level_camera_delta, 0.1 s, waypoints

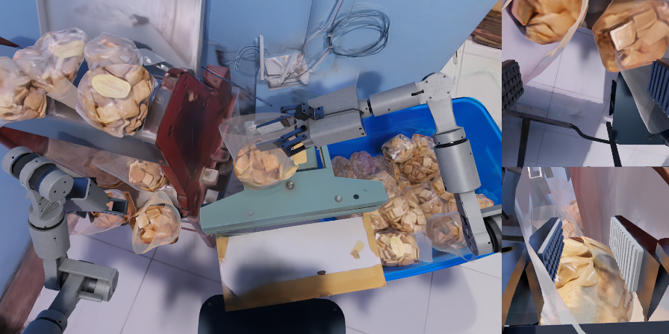R 28 659 322, -88 48 -5, 4 17 98, 35. L -347 818 199, 1 100 -1, 100 -1 -3, 81. Camera 896, 0 93 36, 100 0 0

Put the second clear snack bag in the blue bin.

R501480501500499500471 L500499501500500500500
